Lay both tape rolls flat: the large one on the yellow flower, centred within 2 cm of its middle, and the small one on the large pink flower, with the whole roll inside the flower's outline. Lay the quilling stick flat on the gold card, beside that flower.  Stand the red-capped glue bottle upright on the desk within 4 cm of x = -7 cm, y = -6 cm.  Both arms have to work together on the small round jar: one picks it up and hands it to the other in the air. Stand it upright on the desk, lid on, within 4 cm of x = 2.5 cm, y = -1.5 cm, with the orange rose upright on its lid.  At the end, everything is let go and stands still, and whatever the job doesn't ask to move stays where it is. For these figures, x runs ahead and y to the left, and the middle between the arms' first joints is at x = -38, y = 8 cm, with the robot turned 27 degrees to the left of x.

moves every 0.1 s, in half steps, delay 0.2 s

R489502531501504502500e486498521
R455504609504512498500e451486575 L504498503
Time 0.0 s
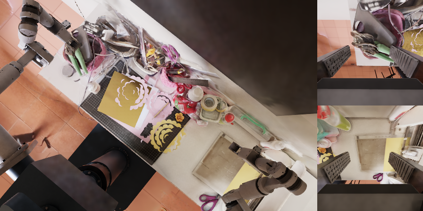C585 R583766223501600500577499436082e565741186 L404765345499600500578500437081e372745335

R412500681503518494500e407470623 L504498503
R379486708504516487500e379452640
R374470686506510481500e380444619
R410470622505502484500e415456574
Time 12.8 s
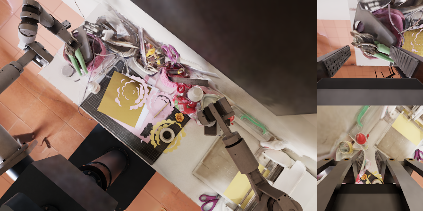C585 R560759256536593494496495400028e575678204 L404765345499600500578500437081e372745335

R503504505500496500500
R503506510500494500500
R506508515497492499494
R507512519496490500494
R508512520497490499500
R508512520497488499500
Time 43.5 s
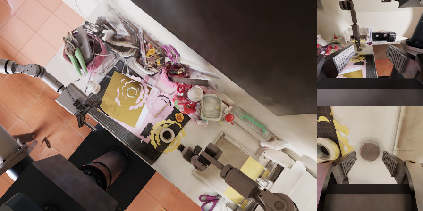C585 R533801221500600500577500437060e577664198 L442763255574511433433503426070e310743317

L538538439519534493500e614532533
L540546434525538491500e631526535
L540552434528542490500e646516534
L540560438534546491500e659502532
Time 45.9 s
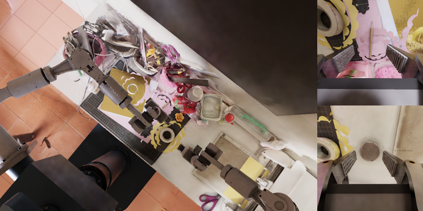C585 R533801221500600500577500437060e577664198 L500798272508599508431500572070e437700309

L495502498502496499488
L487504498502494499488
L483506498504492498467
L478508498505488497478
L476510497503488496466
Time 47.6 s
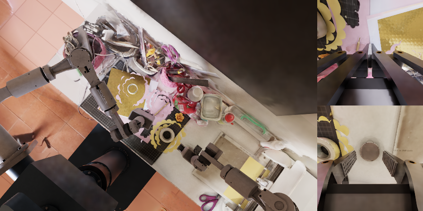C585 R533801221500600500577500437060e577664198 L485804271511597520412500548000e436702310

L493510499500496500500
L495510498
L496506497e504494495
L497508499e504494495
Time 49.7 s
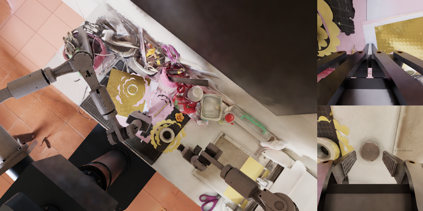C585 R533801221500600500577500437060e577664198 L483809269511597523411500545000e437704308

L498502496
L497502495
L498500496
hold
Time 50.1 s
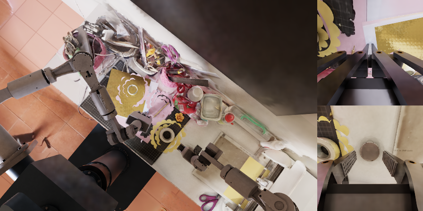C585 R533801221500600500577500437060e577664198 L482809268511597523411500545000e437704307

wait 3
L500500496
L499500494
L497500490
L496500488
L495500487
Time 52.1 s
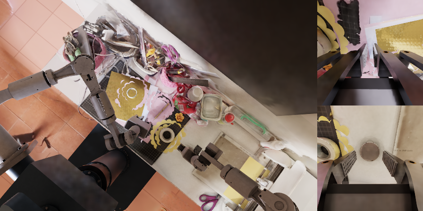C585 R533801221500600500577500437060e577664198 L482806263511597521413499550017e438703305

L524494512496516505511e499484507
L524496512495516503507
L525496514496516502500
L523494513496514502500
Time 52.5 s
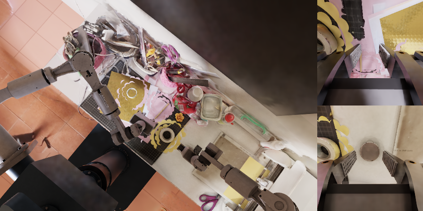C585 R533801221500600500577500437060e577664198 L487805264510598515420499561041e438700307

L522494511497512504500
L514496506499508503500
L515492508498506501500
L517488511496508502500
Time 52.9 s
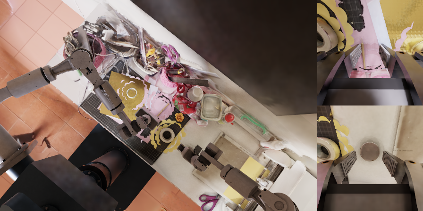C585 R533801221500600500577500437060e577664198 L491804268509599512427499568041e437699309

L519484510498506501500
L519482510498506501500
L519482510498506501500
L519484510498504501500
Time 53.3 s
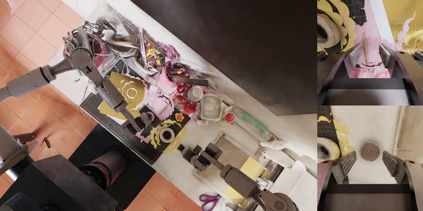C585 R533801221500600500577500437060e577664198 L495802269509599509431499572041e437698309

L516486510
L513488507500504500500
L506492503
L503498501
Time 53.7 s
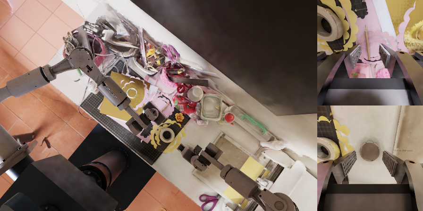C585 R533801221500600500577500437060e577664198 L499799271509599508433500575041e438696309

hold
hold
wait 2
L503504501500498500490
L505508502500494500490
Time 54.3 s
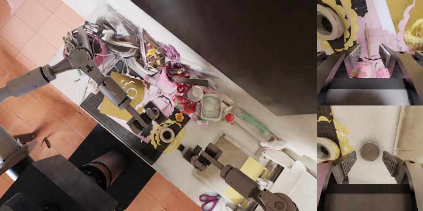C585 R533801221500600500577500437060e577664198 L499798271509599508434500575041e438696308

L510514502500492500483
L513518502500492500492
L511518503500492500495
L511520503500492500500
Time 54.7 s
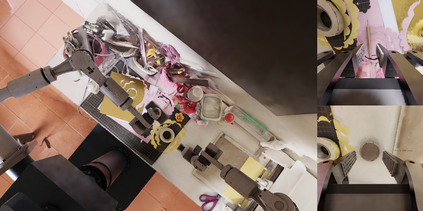C585 R533801221500600500577500437060e577664198 L501799272509599508431500572025e438697307

L508522503
L504522500
L503522501
L500520500
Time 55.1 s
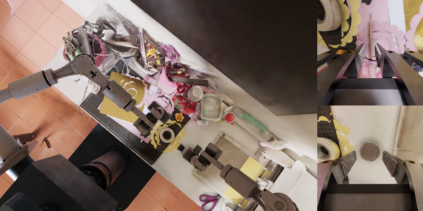C585 R533801221500600500577500437060e577664198 L503804272508599509428500569022e439700304

L498516501
L500512500
L500506500500498500478e503492496
L498500501500498500478e504488498
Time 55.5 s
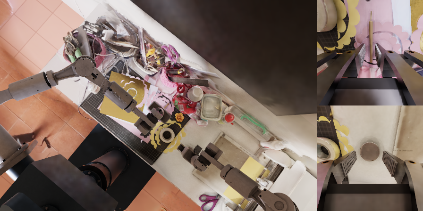C585 R533801221500600500577500437060e577664198 L503808272508599508428500569022e439702303

L502498504500500500489
hold
L500500500500500500496
L500500500500500500496
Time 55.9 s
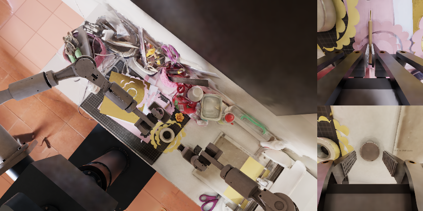C585 R533801221500600500577500437060e577664198 L503808272508599508427500569005e439701303

L500494500
L499488498
L499484498
L497482499
L495480496
L493478495
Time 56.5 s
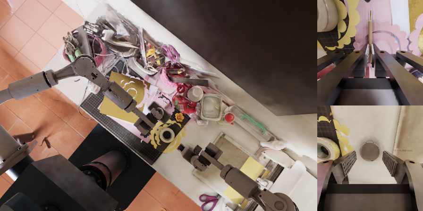C585 R533801221500600500577500437060e577664198 L503806272508599509428500569005e439700303

L493480495
L493480495
L494484497
L495486496
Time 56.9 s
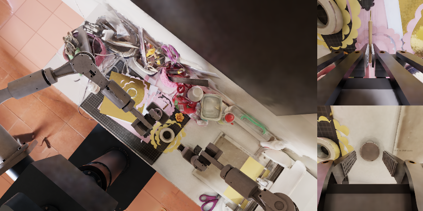C585 R533801221500600500577500437060e577664198 L501802271508599509428500569005e439697305

L498492496
hold
hold
hold
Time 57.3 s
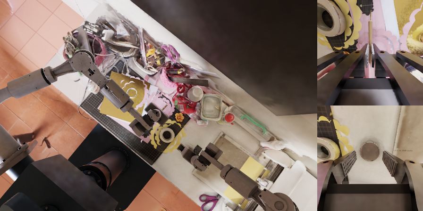C585 R533801221500600500577500437060e577664198 L500799270508599509428500569005e439695306

L492502502501504502496e498502505
L473508505500516504496e490508519
L449516506500532504496e479514538
L427520507499544507496e467522553
L411518506499552507496e457528561
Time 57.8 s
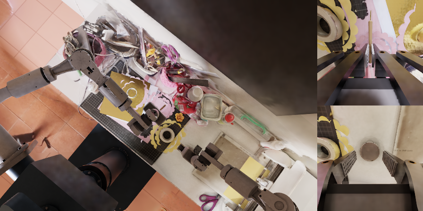C585 R533801221500600500577500437060e577664198 L496800271507599508434498575005e437697309

L403514504498558505496e449532567
L397510502497564504496e440534567
L400502498496562500496e435532566
L402494495495558498496e434530559
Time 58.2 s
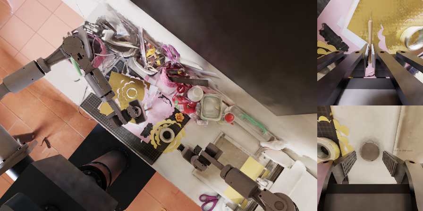C585 R533801221500600500577500437060e577664198 L477804272506600505473497596005e428702322

L413490494495554496496e437526551
L428488492497544495495e443522541
L445488495497532495495e455516530
L469492496496518497495e472508519
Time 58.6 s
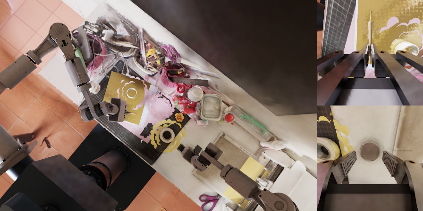C585 R533801221500600500577500437060e577664198 L457802271509600499516499599005e415708334

L488498499e489504508
hold
hold
hold
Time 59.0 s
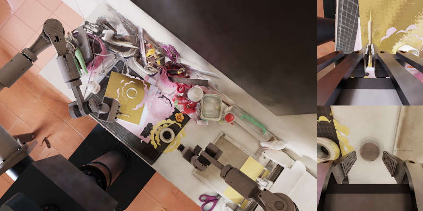C585 R533801221500600500577500437060e577664198 L452801270510599496528501596005e410710337

hold
L500506500
L500514500
L498520501
L498522501e487534496
L499522498e486538494
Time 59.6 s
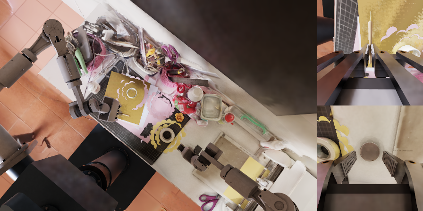C585 R533801221500600500577500437060e577664198 L452802270511599496528501596005e409712337

L498522496
L497514499
L498510501
L500506500500500500515
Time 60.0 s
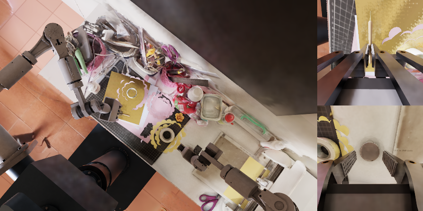C585 R533801221500600500577500437060e577664198 L452806270511599496528501596005e407717336

L499502498500500500515e494514497
L500500500500500500514e495512498
L499500498500500500505
hold
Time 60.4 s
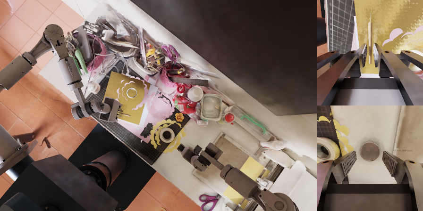C585 R533801221500600500577500437060e577664198 L451808270510599497528500596016e406719336

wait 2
L500494500
L500488500
L500484500
L500480500e496506500
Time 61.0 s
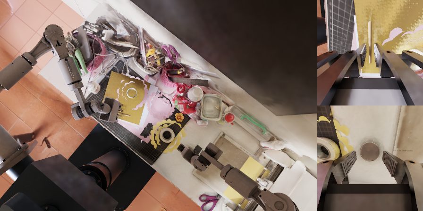C585 R533801221500600500577500437060e577664198 L451807270511599497528500596018e406719336

L502478499e496508500
L502476499
L500476500
L502476499
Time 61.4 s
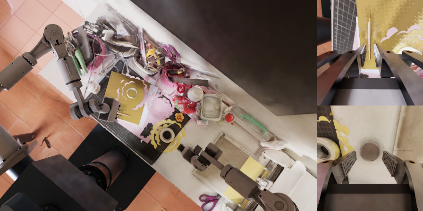C585 R533801221500600500577500437060e577664198 L451803270511599497528500596018e406719336

L503478501e497506499
L503478501e496512497
L501482497
L502484499
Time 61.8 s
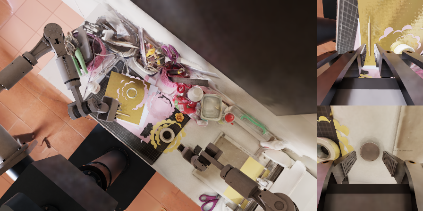C585 R533801221500600500577500437060e577664198 L452798271511599497528500596018e407718336

L500492500
Le496508497
hold
hold
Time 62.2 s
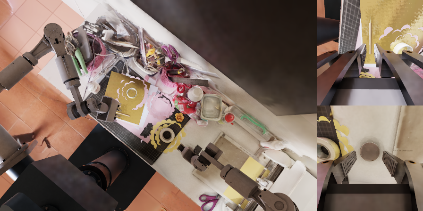C585 R533801221500600500577500437060e577664198 L452795270511599497528500596018e407718336

hold
hold
R498504522504498495500e490508515
R493508581512496485500e464526548
R471504644523496475500e435544579
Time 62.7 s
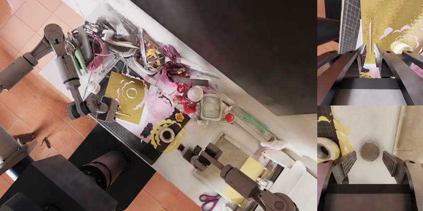C585 R533801222501600501578500437060e576665199 L451795270510599497528500596018e407718336

R446492677534500473500e416554589
R430484663535502480500e415550578
R444486604522504491500e441532547
R472494537508500498500e475512517
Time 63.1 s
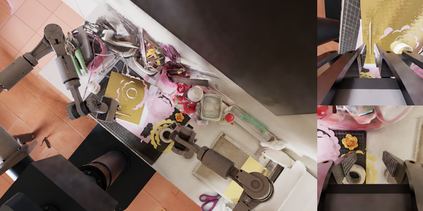C585 R527799253519596520577498437060e564672212 L451795270510599497528500596018e407718336

R495500503
hold
hold
hold
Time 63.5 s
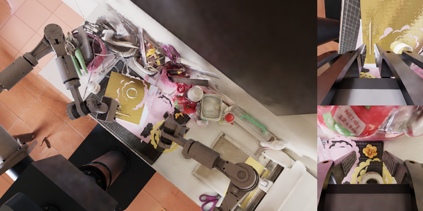C585 R521798262522594527577500436060e558676218 L451795270510599497528500596018e407718336

R501506502
R504510503
R505516504
R505522506
R507524505
R506524503
